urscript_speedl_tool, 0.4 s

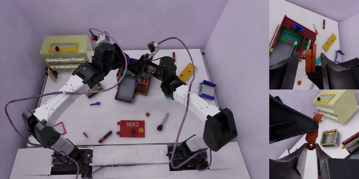R -20 631 507, -85 -1 53, 44 56 70, 17. L -50 612 539, 28 39 88, 82 -58 -1, 44. Camera 958, 1 86 51, 100 -1 0

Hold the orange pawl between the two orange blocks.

speedl(in_tool([0.000, 0.000, 0.000, 0.00, 0.00, 0.00]), a=5) # right
rq_move(255) # right
speedl(in_tool([0.001, 0.000, 0.000, -0.02, -0.01, 0.00]), a=5) # left
rq_move(128) # left
